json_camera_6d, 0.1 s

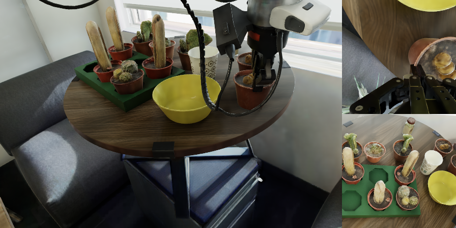R 204 -65 551, 13 67 74, 8 -75 66, 4. Camera 379, -11 -80 -59
{"arm": {"position": [0.204, -0.065, 0.551], "rotation": [-0.989, 0.028, 0.145, 0.076, -0.746, 0.662], "gripper": 0.004}}

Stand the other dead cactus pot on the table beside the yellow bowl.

{"arm": {"position": [0.205, -0.063, 0.553], "rotation": [-0.989, 0.038, 0.143, 0.064, -0.763, 0.643], "gripper": 0.000}}
